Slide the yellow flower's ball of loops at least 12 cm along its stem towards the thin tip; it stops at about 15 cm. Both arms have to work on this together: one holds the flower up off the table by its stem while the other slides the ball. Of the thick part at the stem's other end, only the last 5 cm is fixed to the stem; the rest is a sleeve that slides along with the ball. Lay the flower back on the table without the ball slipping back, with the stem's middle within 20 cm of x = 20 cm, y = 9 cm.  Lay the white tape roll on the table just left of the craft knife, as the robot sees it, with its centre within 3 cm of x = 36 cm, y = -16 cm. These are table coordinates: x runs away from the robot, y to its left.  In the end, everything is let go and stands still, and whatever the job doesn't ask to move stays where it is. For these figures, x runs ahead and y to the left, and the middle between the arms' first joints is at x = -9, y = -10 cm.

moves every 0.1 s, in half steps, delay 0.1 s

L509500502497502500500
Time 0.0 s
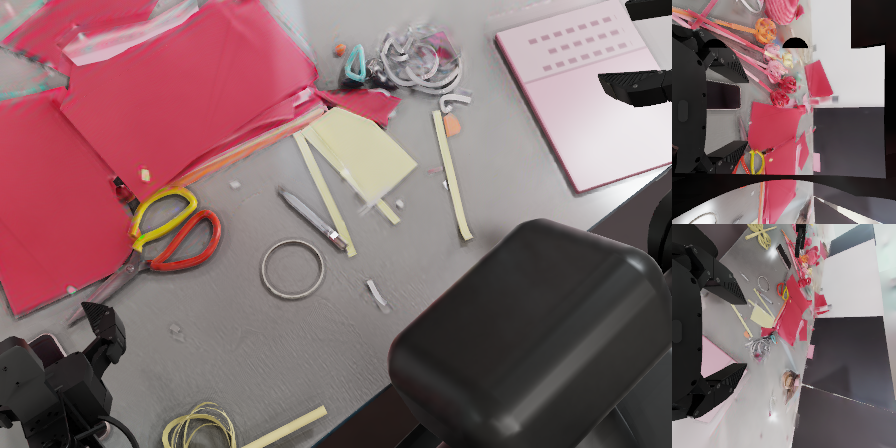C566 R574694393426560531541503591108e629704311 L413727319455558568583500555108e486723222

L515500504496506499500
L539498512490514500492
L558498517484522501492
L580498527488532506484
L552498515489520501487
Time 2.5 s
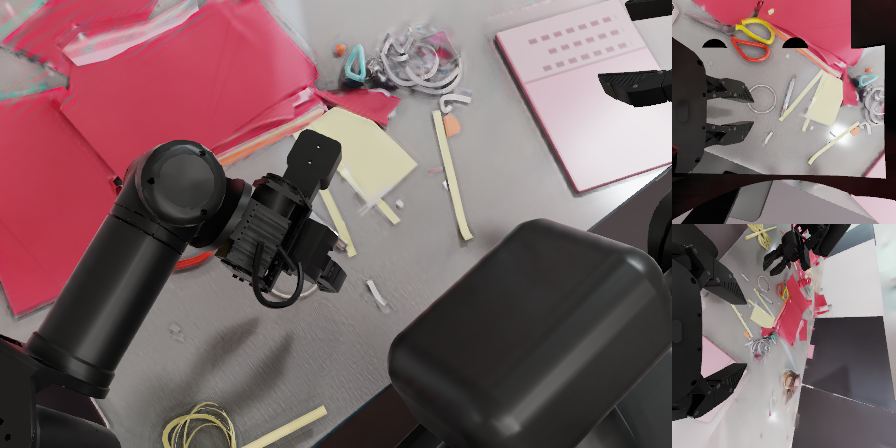C566 R574694393426560531541503591108e629704311 L491738339508599515589499454039e442674274

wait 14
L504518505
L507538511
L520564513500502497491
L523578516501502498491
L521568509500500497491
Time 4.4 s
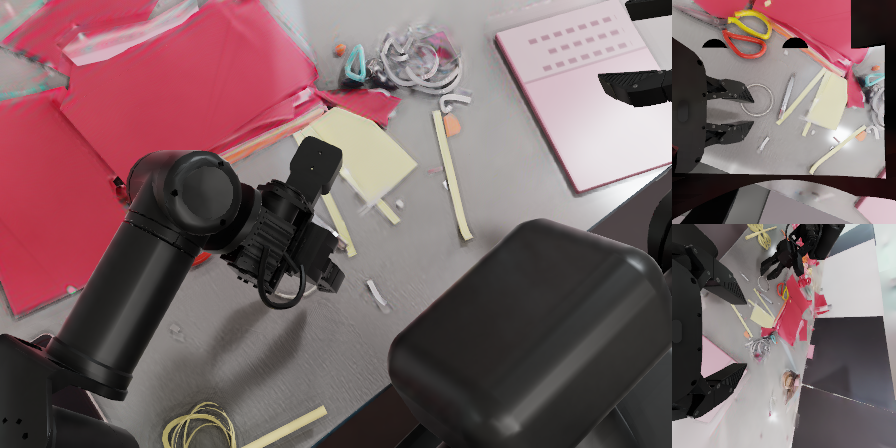C566 R574694393426560531541503591108e629704311 L491750343506599516589502454033e444678274

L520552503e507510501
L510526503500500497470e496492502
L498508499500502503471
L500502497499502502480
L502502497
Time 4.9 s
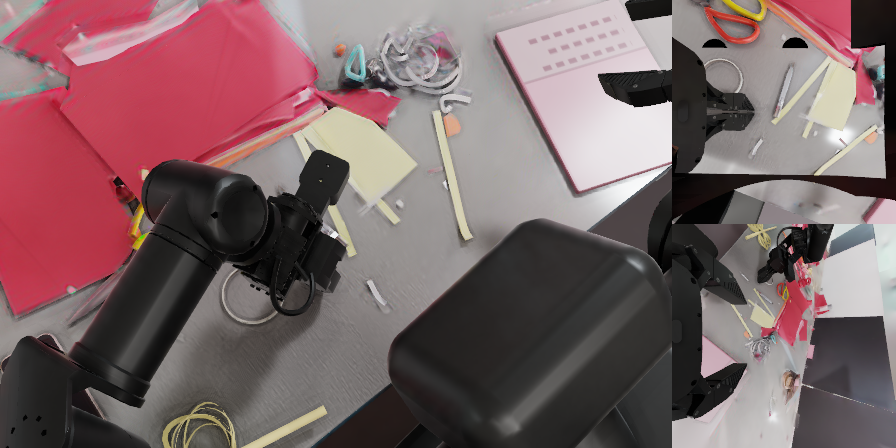C566 R574694393426560531541503591108e629704311 L494757344508598515589500455000e446681274

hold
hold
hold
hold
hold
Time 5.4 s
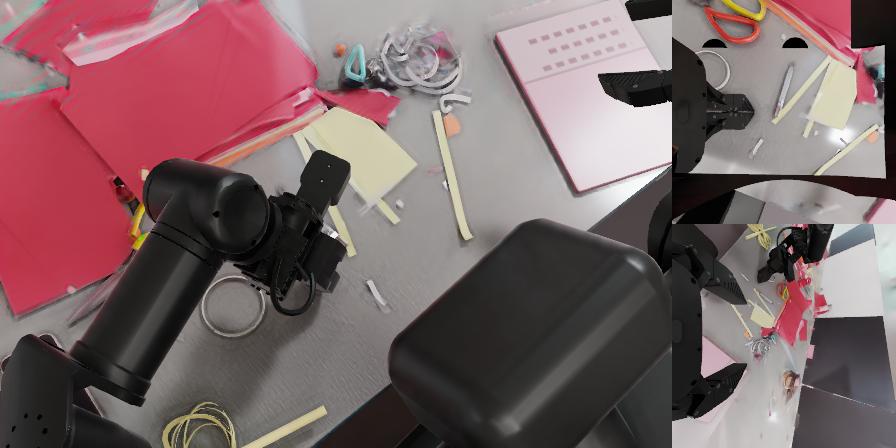C566 R574694393426560531541503591108e629704311 L494757344508599515589500454000e445680273

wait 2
L492480494500500500514
L484458488500500500511
L441454472503498500523
L409464454504498501516e427456431
L405496449503498502515e433466423
L422520457503502502509
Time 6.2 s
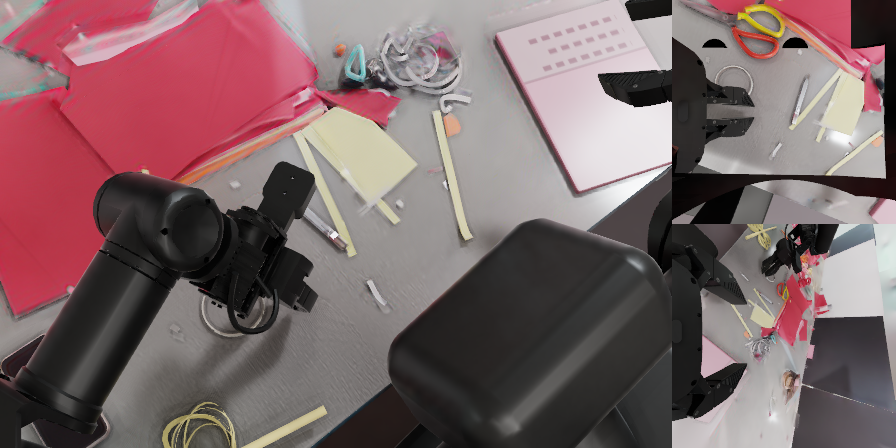C566 R574694393426560531541503591108e629704311 L479751334508599515589500455024e437676265

L464534472
L490532490
L504518501501500498472e494486498
L500504500500498500472e492480501
L495502496499500502480
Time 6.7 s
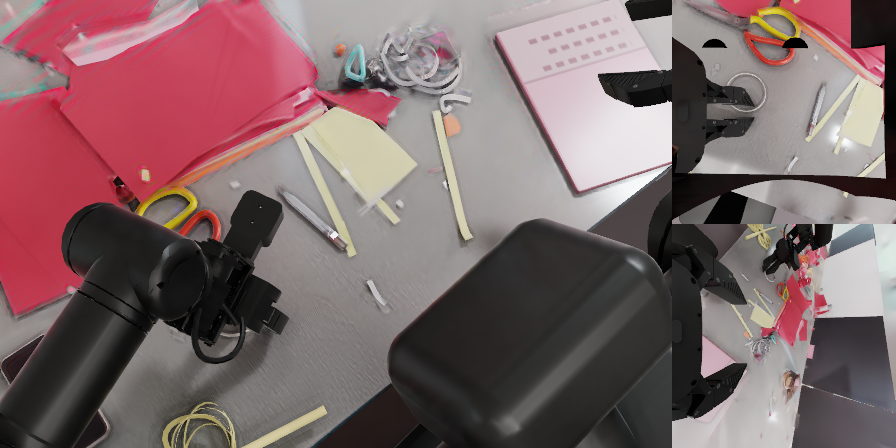C566 R574694393426560531541503591108e629704311 L475757331508598516589500454004e432675258

L497502498
hold
hold
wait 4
L499484504
L503466510
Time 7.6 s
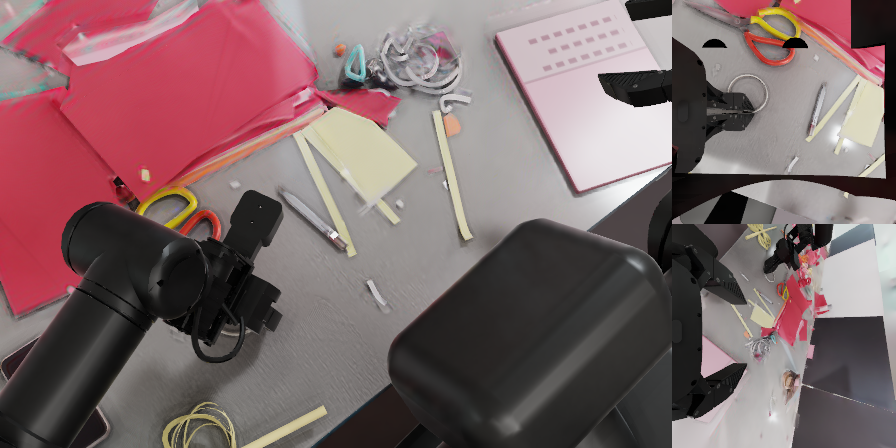C566 R574694393426560531541503591108e629704311 L475756330508599514589499454004e433672261

L513448548
L520440579e517440566
L528460601e533440581
L522484608
L524518587
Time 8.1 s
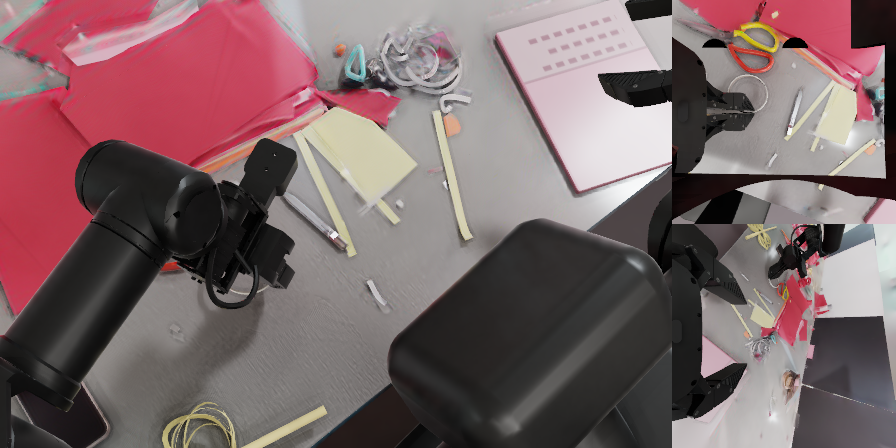C566 R574694393426560531541503591108e629704311 L481748347508599514588499453004e438665272

L520540566
L510544533e525496527
L509534515e510494513
L495514509
L501500506
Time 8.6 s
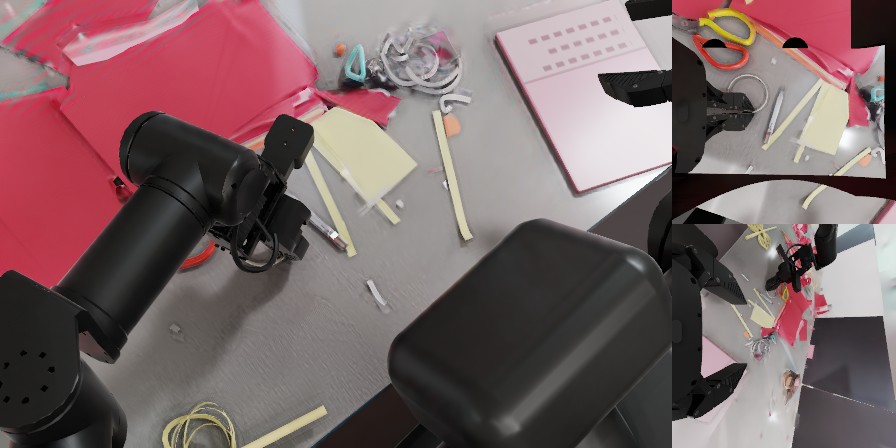C566 R574694393426560531541503591108e629704310 L483757355508599514589500454004e445664281

L502500504
L502500504
L502500504
L502500504
L502500504
L502500504
L502500504
L502500504
L502500504
L502500504
L502500504
R489508489498496499500 L502498504503500500518
R474516478496490499500 L502496504503500500518
R447532454490480497493 L500474503501500498514
R429546435486472495493e525478487 L498452503500500500506
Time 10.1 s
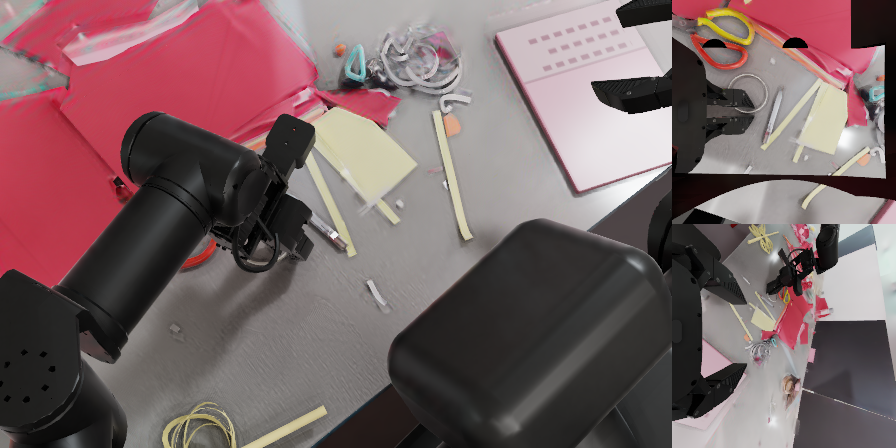C566 R569697389425561525535506593107e630703310 L483756355508599514589499454019e444662280

R416554422485466493489e532474492 L491412495504504498500
R419556419483466492492 L484388482507506498500
R416556416483466492490 L460394456508512496505e437422438
R415554414483466492493 L448410437509520495505e428422411
R415552411484466495490 L428430416510524497507
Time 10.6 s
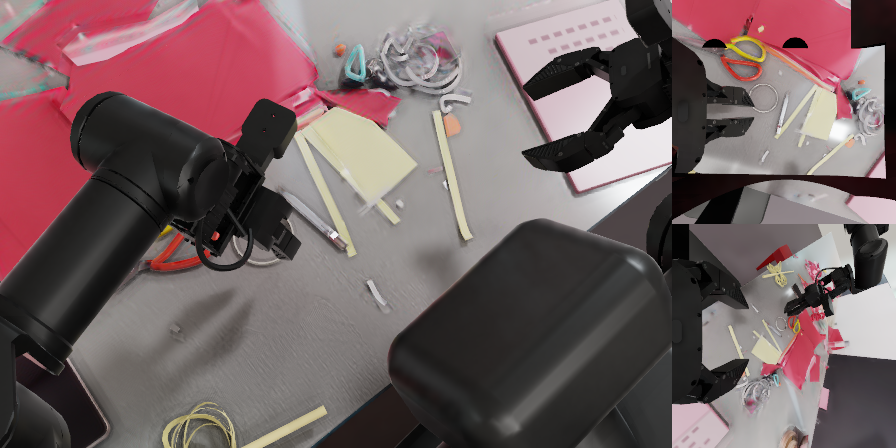C566 R548710370426567494508517598093e633700312 L476735345512598516585498447023e434651269

R416550409485468496492 L438438411511524496505
R416548406486470495490e493498548 L440442408509524495507
R417546405486470495493e486502557 L439442409509524495505
R421544406488472496491 L446448420508522496506
R421542403488472496493 L454456429508518496500
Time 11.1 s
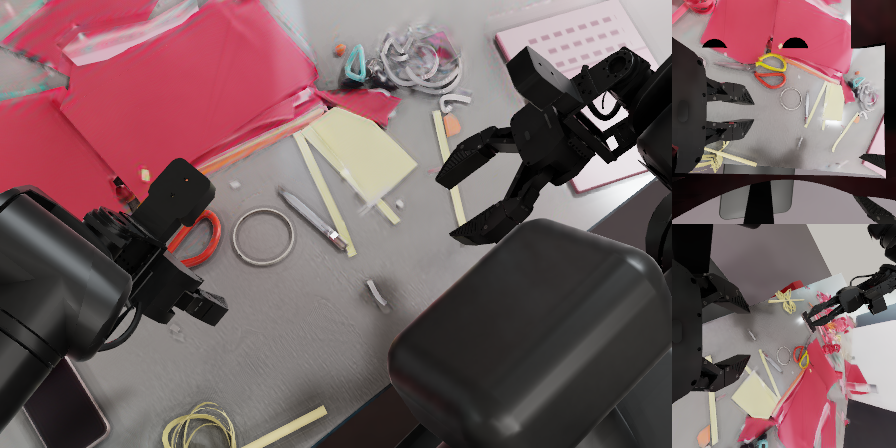C566 R527723347433568469485529595080e629701323 L459722323520596519572499431031e422641240

R421542400488474496490 L473470453507512498500
R422540401490476497493 L484482475503506500500
R423538397490478497491 L498488493
R424536395490478497493 L499490502
R429532396491480498491 L502492504e498508496
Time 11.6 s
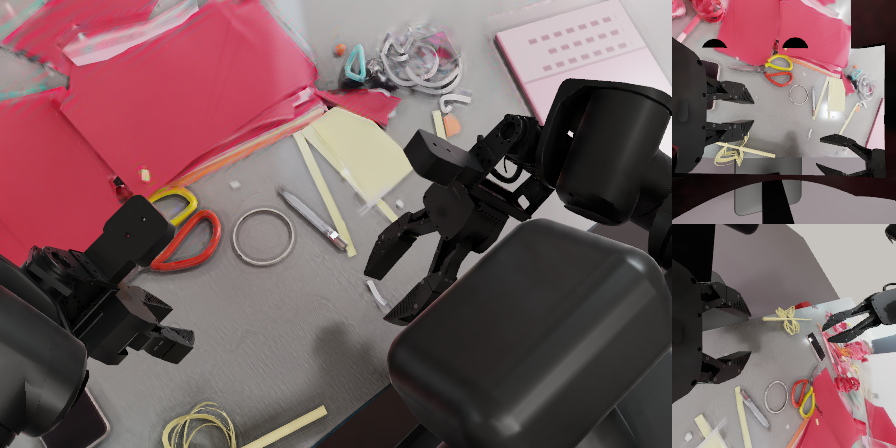C566 R508733323444566451469538587068e616708331 L454718316522595520568499427033e421639226

R432530399491482498494 L502494504e498508496
R449522422493488499494 L505494504
R465514447496492499500 L503494502
R483508476e484502508 L502496501
R493502492e495498509
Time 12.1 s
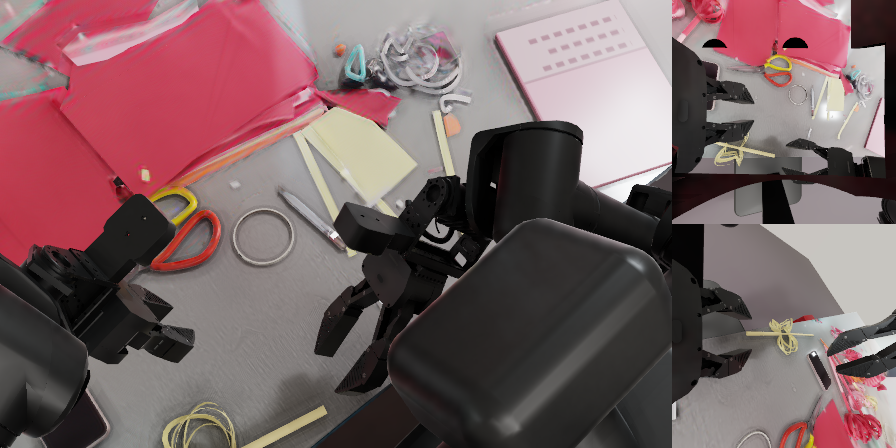C566 R497738306450564442461543582060e603713331 L455718316523595520568499427033e421640226

R499500504
hold
hold
hold
R492514491500500500491
R486528479500500500491
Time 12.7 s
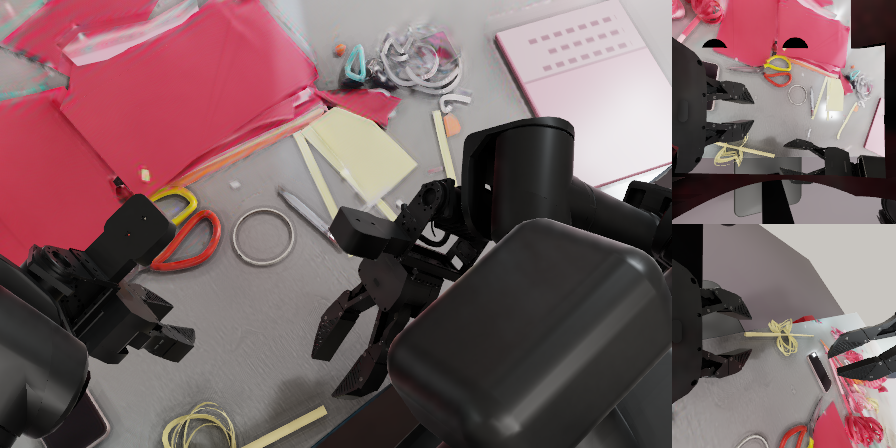C566 R497739306449565443461542582058e602714331 L455718316522595520568500427033e421640226

R476548459500500500476
R469562448498500499480
R475556450498498499481
R484542462498498499490
R493522479498498499465
